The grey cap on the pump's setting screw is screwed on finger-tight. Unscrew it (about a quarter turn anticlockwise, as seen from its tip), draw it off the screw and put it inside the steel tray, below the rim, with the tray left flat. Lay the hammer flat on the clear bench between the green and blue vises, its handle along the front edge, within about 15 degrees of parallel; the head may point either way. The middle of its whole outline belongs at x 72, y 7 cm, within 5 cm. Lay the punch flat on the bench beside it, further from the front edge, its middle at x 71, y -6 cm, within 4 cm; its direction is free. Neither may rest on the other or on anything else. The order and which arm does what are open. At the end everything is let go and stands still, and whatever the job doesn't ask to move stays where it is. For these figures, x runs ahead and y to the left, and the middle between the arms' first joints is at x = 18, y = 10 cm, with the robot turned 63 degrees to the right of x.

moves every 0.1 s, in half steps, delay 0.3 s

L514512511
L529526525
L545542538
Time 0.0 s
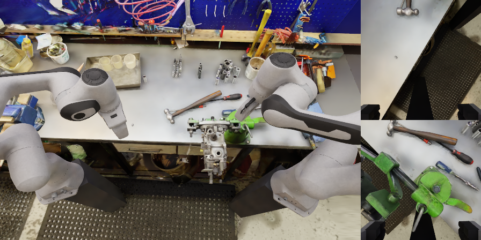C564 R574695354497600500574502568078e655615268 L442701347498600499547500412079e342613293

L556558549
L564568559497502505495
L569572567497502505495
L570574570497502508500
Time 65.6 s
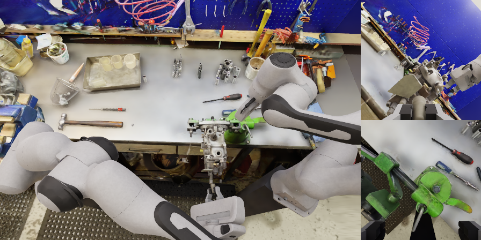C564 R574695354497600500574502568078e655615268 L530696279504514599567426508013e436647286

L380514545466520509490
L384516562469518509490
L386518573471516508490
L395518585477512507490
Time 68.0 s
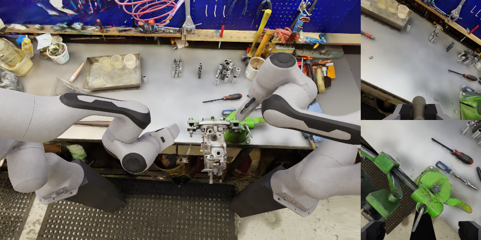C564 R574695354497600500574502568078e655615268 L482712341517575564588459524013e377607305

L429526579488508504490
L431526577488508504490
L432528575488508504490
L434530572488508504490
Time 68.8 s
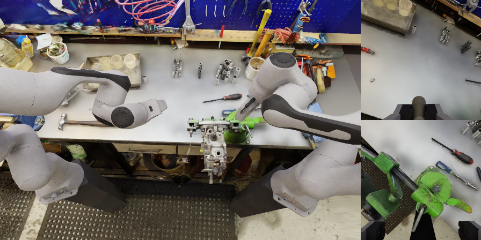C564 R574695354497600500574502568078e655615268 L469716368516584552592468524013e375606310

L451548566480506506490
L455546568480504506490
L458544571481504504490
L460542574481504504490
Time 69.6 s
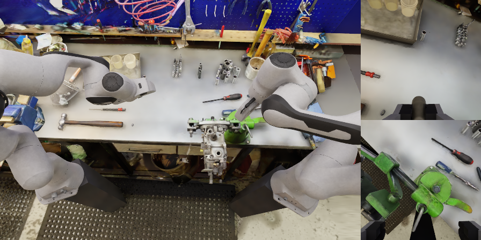C564 R574695354497600500574502568078e655615268 L454723394512592538595479521013e378607320

L463542578485504505490
L462542580485504505490
L461540582484502507490
L459540580484502507490
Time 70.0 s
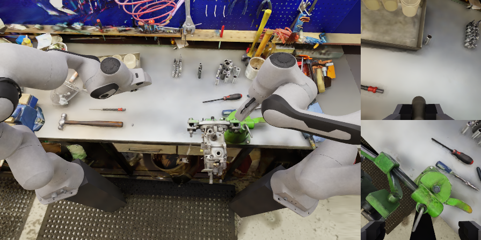C564 R574695354497600500574502568078e655615268 L449726406511595529597483519013e383609325

L462540580483502508490
L463540578483502508490
L466540578482502505490
L467540579482502505490
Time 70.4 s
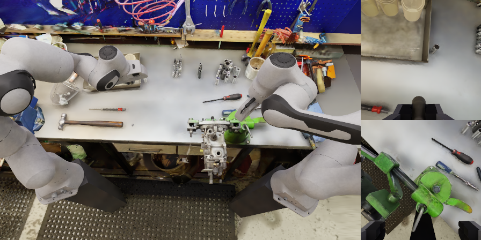C564 R574695354497600500574502568078e655615268 L443730419509597523598487516013e388612332

L466540580481504504490
L466540580481502504490
L469540580481502504490
L479534556486500503490
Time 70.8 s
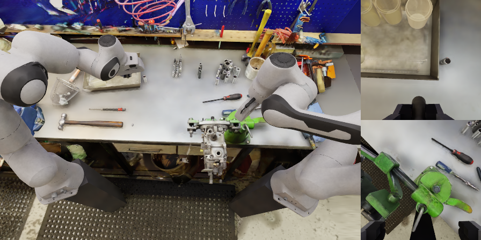C564 R574695354497600500574502568078e655615268 L437733432505599516599493514013e392616340

L484532549487500501490
L486530541488500500490
L486526538487500499490
L487524532489498498490
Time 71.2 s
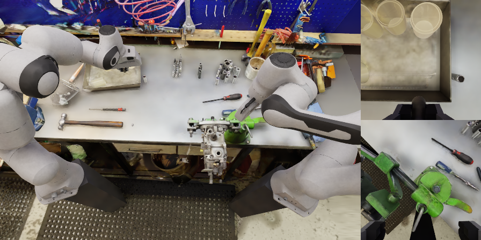C564 R574695354497600500574502568078e655615268 L431736444501600510599497512013e394620348

L487522528489498498490
L489522521489498498490
L492520516490498496490
L493520515492498497490
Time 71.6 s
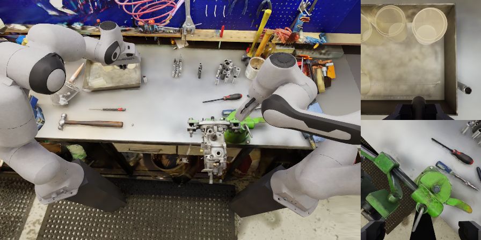C564 R574695354497600500574502568078e655615268 L429738450500600506600500510013e396624353

L491518514492496497490
L491518514492496497490
L490518512492496497490
L493516507493496496490
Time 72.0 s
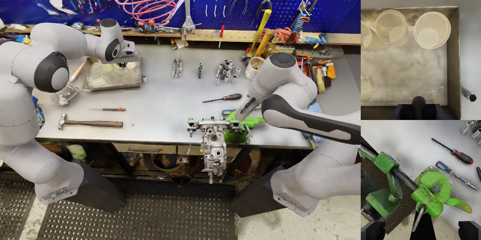C564 R574695354497600500574502568078e655615268 L428739454499600504600501509013e396626356

L494516501493496496490
L497514498493496496490
L498514496494496494490
L499512494494496494490
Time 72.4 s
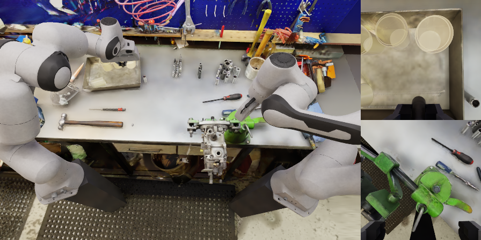C564 R574695354497600500574502568078e655615268 L427740456498600503600502509013e396628358

L497512493494496494490
L496510495495496497490
L497508498
L498504499
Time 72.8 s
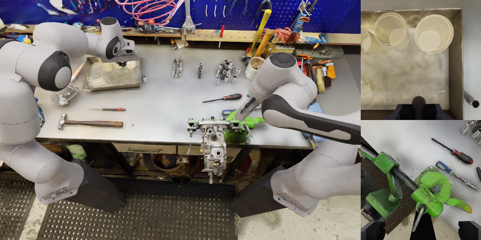C564 R574695354497600500574502568078e655615268 L427740456499600502600501509013e396628358

hold
hold
hold
hold
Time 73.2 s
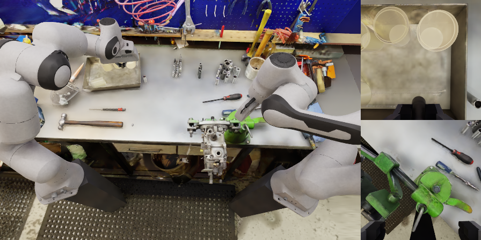C564 R574695354497600500574502568078e655615268 L427742455500600500599500510013e396629359

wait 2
L496518495
L493538493
L488562490502502501490
L484578488
L484584488
L486578489
L491554492
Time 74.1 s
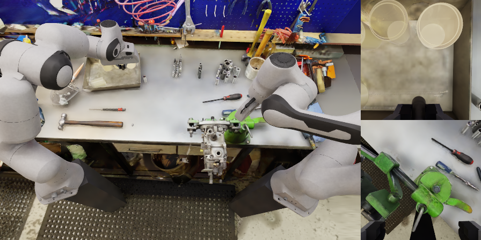C564 R574695354497600500574502568078e655615268 L426746455499600499599501510013e397630361

L494542494
L498532496
L498528496
L498526499
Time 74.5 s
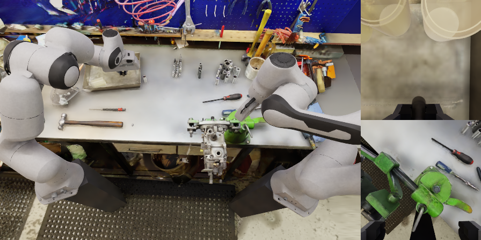C564 R574695354497600500574502568078e655615268 L425758454499600499599501510013e398635364

L498524499
L498516499
L499514502
L499514502
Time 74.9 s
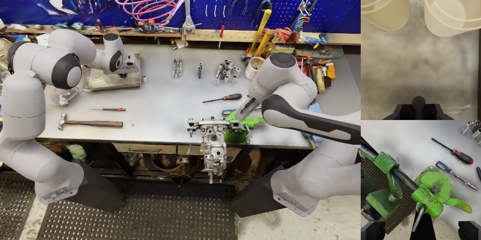C564 R574695354497600500574502568078e655615268 L424762453499600499599501510013e399637366

L501512503
L501514503
L501516503
L501512503
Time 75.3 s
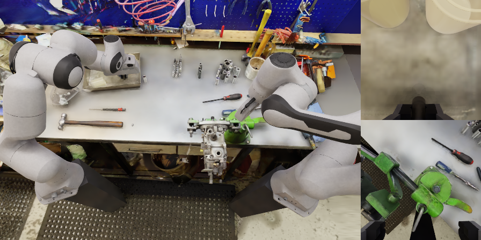C564 R574695354497600500574502568078e655615268 L424764453499600499599501510013e399638367

L500508504
L501504506
L501502506
L501500506
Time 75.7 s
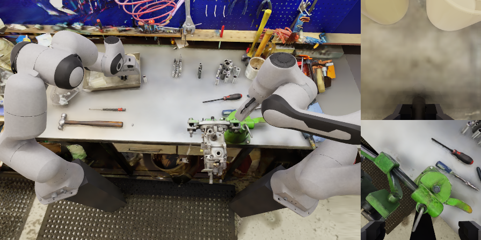C564 R574695354497600500574502568078e655615268 L424766453499600499599501510013e400639367

L501502503
hold
hold
hold
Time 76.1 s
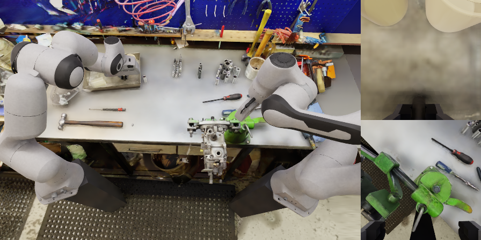C564 R574695354497600500574502568078e655615268 L424766453499600500600501510013e400639368

hold
hold
hold
L498498499500502500528
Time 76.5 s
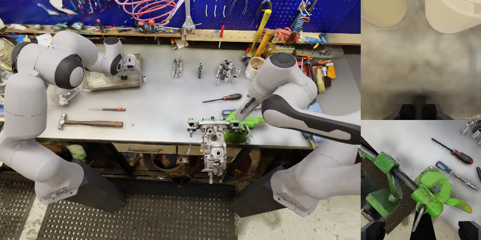C564 R574695354497600500574502568078e655615268 L424767453500600500600500510013e400640368

L498498499500502500528
L498498499500500500525
hold
hold
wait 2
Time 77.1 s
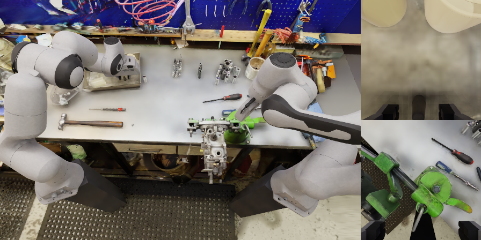C564 R574695354497600500574502568078e655615268 L424767454500600500600500509041e400640368

L501476498
L501454498
L499428497
L499404494
L496390491
L491386487
L489388484
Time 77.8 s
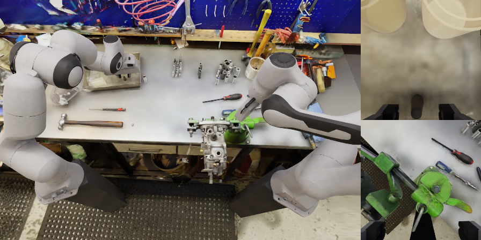C564 R574695354497600500574502568078e655615268 L425763455501600501600499509041e399638367

L487394480
L487426480499502506500
L487456480497502508500
L487480480499502509500
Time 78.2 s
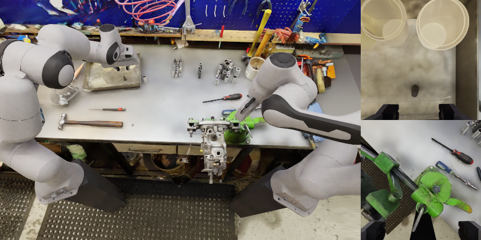C564 R574695354497600500574502568078e655615268 L426748456503600501599497510041e396631362

L487492483498502511500
L488494485498502511500
L489492488499502509500
L490490489500500507500
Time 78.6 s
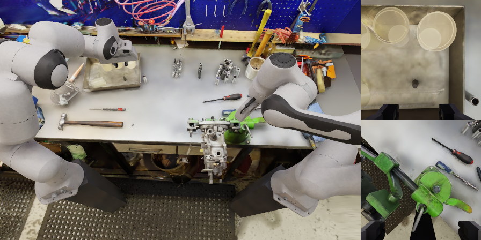C564 R574695354497600500574502568078e655615268 L426741455504600501599496510041e394627358

L494490491
L495492492
L498494496
hold
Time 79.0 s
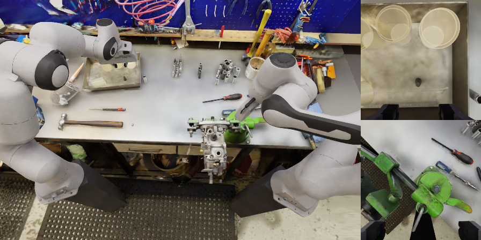C564 R574695354497600500574502568078e655615268 L425741454501600500600499508041e395627358

hold
hold
hold
hold
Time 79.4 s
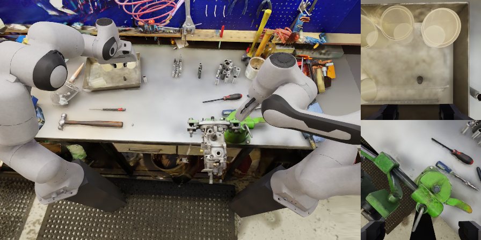C564 R574695354497600500574502568078e655615268 L424740453500600500600500509041e394626357

hold
hold
hold
hold
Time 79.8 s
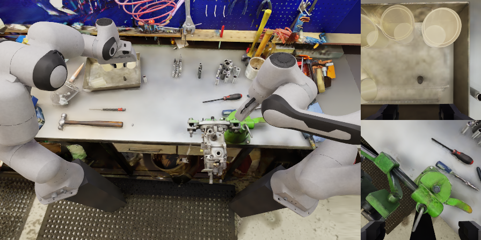C564 R574695354497600500574502568078e655615268 L424740453500600500600500509041e394626357

hold
hold
hold
hold
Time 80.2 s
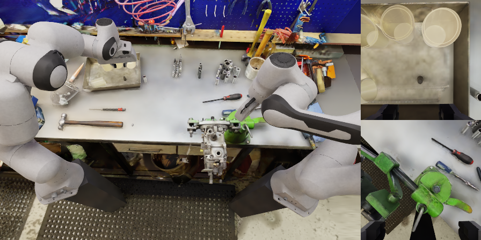C564 R574695354497600500574502568078e655615268 L424740453500600500600500509041e394626357

hold
hold
hold
hold
